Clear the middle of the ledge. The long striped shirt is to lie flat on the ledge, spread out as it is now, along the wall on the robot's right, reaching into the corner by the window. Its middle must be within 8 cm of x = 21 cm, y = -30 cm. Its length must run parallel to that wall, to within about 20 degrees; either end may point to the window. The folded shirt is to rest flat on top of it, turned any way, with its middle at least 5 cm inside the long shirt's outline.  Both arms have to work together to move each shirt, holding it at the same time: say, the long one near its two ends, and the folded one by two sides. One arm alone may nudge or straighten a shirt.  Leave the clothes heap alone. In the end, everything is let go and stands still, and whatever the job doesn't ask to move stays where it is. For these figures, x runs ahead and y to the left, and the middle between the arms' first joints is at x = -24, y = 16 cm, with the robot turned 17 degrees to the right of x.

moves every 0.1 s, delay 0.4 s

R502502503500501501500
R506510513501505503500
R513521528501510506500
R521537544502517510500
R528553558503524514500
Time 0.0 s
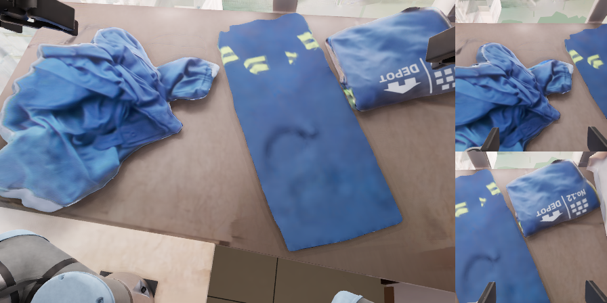C565 R570590317507588547598501482087 L426585342509586550599500484088

R534569568504530518500
R537584572505535522500
R538597572505539524500
R537606566505541526500
R527584548504532520500
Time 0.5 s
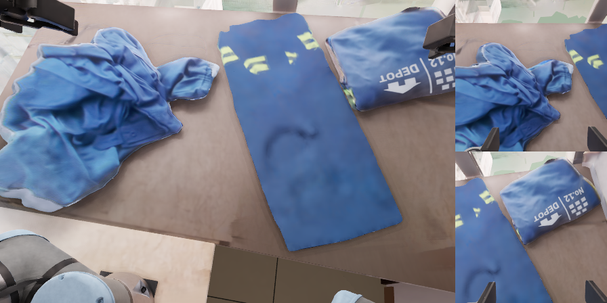C565 R574597326507588548595509470087 L426585342509586550599500484088

R524587540504532521500
R521588533503532521500
R519593528503534522500
R516592522503534522500
R512585515503531520500
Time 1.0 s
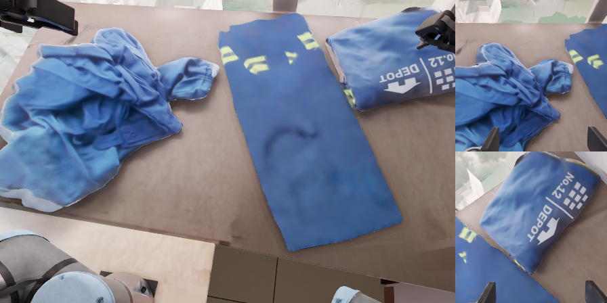C565 R585624347505587550573531439087 L426585342509586550599500484088

R509571509503526517500
R506553505502519513500
R503534502501513509500
R502520501501507505500
R501510500500504503500
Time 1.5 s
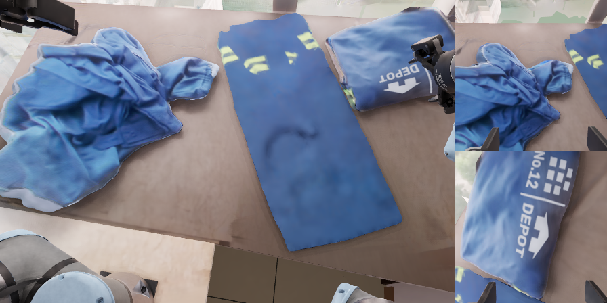C565 R590650355503586551541546421087 L426585342509586550599500484088

R501505500
R500503500
hold
hold
hold
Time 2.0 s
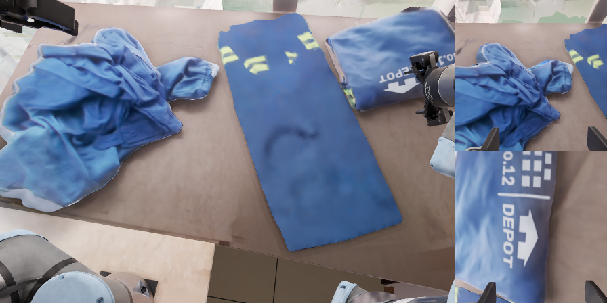C565 R591660356502585552526550417087 L426585342509586550599500484088

hold
L503500503
L513500511499500498500
L528501523498499495500
L548502539497499491500
L568506554496498487500
L588512568494498484500
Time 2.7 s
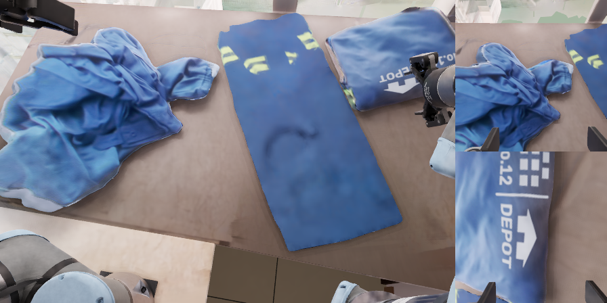C565 R591661356502586552525550417087 L426586342509586550599500484088

L607520579493497481500
L588518563494498485500
L600527568492498484500
L612537572491498482500
L591532557492498486500
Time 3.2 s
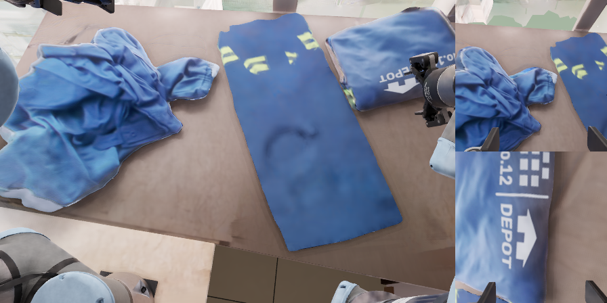C565 R591661356502586552525550417087 L441587354516587547598489486088

L607544563490498483500
L619558564488498482500
L597549551490498485500
L609564552488498484500
L580549536491498489500
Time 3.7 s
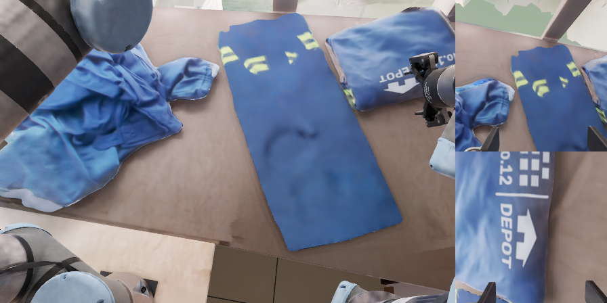C565 R591661356502586552525550417087 L471595375530586541595472489088

L594564537489498487500
L604579536487498486500
L585566528489499488500
L592579526488499487500
L593587521487499487500
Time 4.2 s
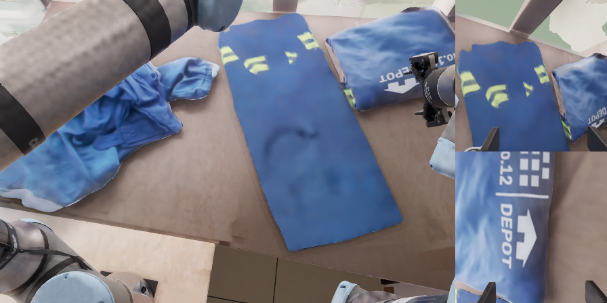C565 R591661356502586552525550417087 L501611391543584532590456496088

L573570515489499490500
L574577511488499490500
L569577506488499490500
L565577503489500491500
L557571500490500492500
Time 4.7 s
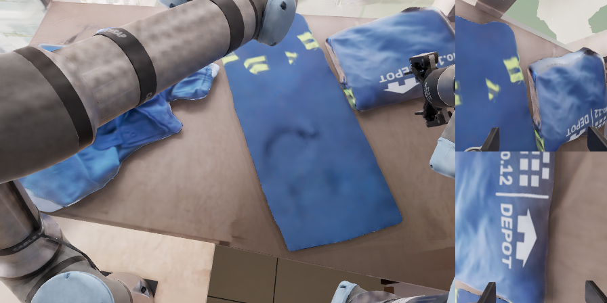C565 R591661356502586552525550417087 L528633400554581522583444503088

L543556498492500494500
L528537498495500496500
L516522498497500498500
L509512499
L505506500
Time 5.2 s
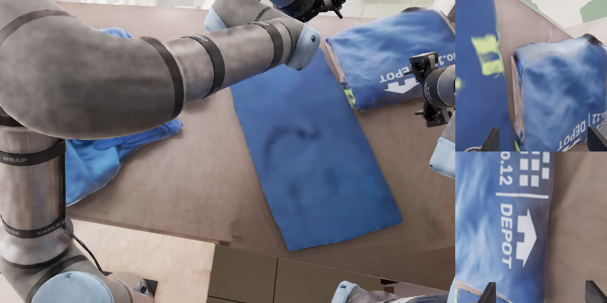C565 R591661356502586552525550417087 L548655402561578514577437511088

L503503500
L502501500
hold
hold
hold
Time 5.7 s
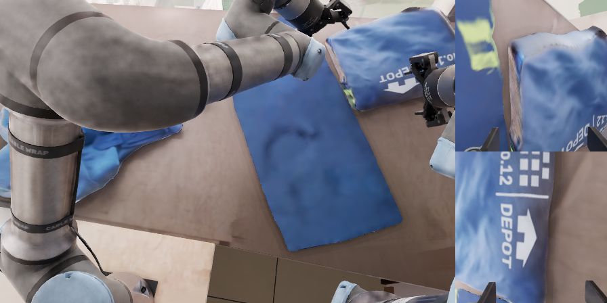C565 R591661356502586552525550417087 L554663401563577511576436513088

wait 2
R501504502504500500491 L501504502502499497490
R502507504507501500491 L502509504504497495490
R501508503507501501491 L503514506506496493479
R501507502505501501490 L504518507507495492479
R501509502506501501490 L504519508507494491477
R502511504508501501492 L505520508507494491479
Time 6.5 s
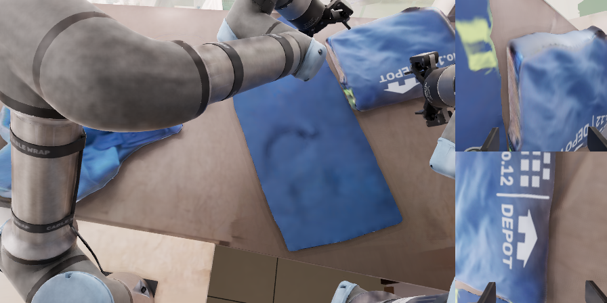C565 R591661356502585553525551417087 L554663402564576511575435513088

R502513505510501501483 L505520508507493491478
R502515506512501502484 L505520508507493491479
R502516506513502502482 L505520508507493491479
R502516506513502502483 L505520508507493491480
R502517506513502502482 L505520508507493491480
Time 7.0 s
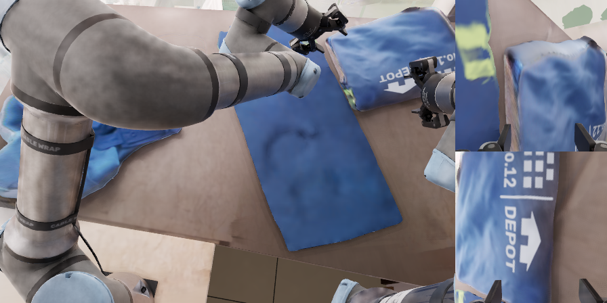C565 R592663357502581559524557421075 L556667404569570520569428512063

R502517506513502502483 L505520507507494491482
R502517507513502502482 L505520507506494492484
R502517507513502502484 L505521506506494492486
R502516506513502502483 L505521506504495494493
R502516506512502502485 L505521505504496495494
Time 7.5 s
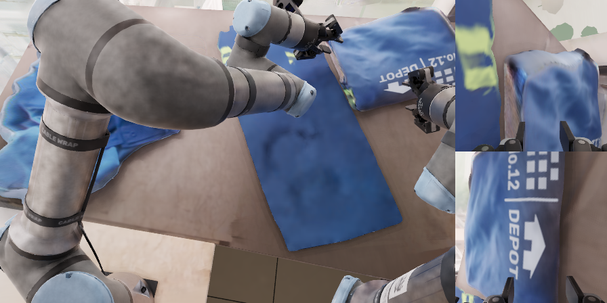C565 R592668360502572569521567429054 L558673407574561530561421510038

R502516506512502502486 L508519505503497496500
R502516506511502502487 L511516506502498497500
R501513504508501502493 L509511504
R501514504507501502492 L508508503
R501514504507501502500 L505504502
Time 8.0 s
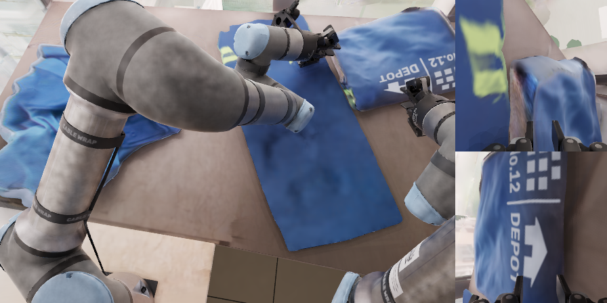C565 R593672362503562578519576438034 L559679408576553537554416509023

R501511503505501501500 L503503501
R501511504505501501500 L502502501500499500494
R500511504504501501500 L502501501500499500494
R500510504503501501500 L502501501500500500494
R499509505 L502501501500500500489
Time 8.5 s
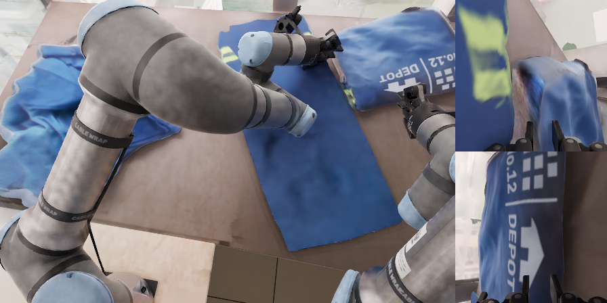C565 R593676363503555583516582445023 L562682410577551539552415509023

R499508506 L501501501500500500494
R498507507 L501501500500500500495
R498506507 L501501500500500501495
R498504506 L501501500500500501488
R498503505 L502501500500500501489
